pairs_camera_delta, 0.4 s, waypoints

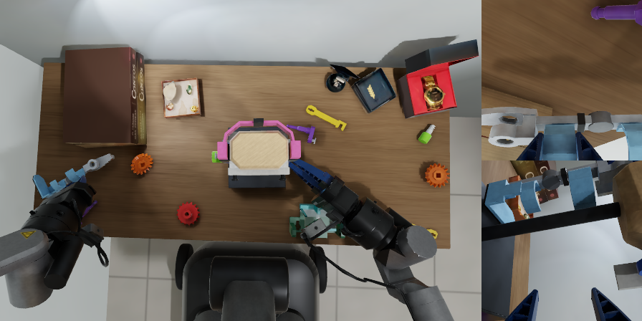R 119 8 723, -77 -62 17, 0 -26 -97, 39. L -389 49 792, -11 -44 89, -87 48 12, 22. Camera 858, -4 -6 -100

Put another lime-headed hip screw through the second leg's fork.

R: position x=+77 y=-48 z=+10 rotation rx=-15.0 ry=-7.6 rz=+18.7 grip=+1 | L: position x=+0 y=+0 z=+0 rotation rx=+0.1 ry=+0.0 rz=+0.1 grip=-15
